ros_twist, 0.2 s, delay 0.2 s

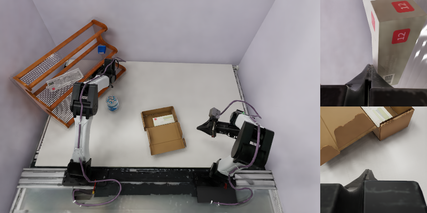R 233 -237 86, 30 91 -29, 95 -31 0, 0. L 573 389 61, 54 75 -39, -25 -31 -92, 0. Camera -184 1 969, 52 -4 -85, 0 -100 5

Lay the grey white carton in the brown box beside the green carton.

right_twist: {linear: {x: 0.000, y: 0.000, z: 0.000}, angular: {x: 0.00, y: 0.00, z: 0.00}}
right_gripper: {position: 0.000}
left_twist: {linear: {x: 0.000, y: -0.001, z: -0.007}, angular: {x: -0.06, y: 0.06, z: -0.03}}
left_gripper: {position: 0.000}
